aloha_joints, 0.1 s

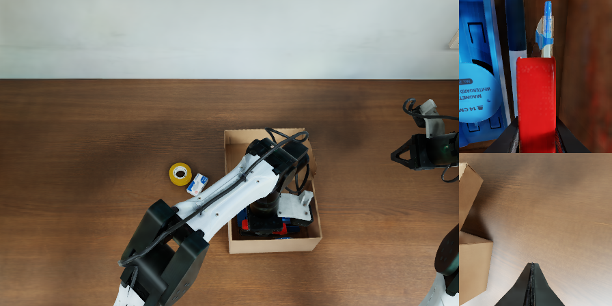R joints -27 123 109 -71 -35 -33, 431 -361 144, 32 48 -82, 20 -88 -43, 1. L joints -44 135 117 -77 9 45, 299 -70 57, -18 -4 -98, -98 -4 18, 23. Camera 35 17 868, 49 -2 -87, -1 -100 2
[-0.765, 2.362, 2.035, -1.336, 0.150, 0.778, 0.23, -0.476, 2.148, 1.901, -1.245, -0.603, -0.570, 0.01]

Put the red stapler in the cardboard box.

[-0.765, 2.363, 2.035, -1.336, 0.150, 0.778, 0.37, -0.476, 2.148, 1.901, -1.245, -0.603, -0.570, 0.01]
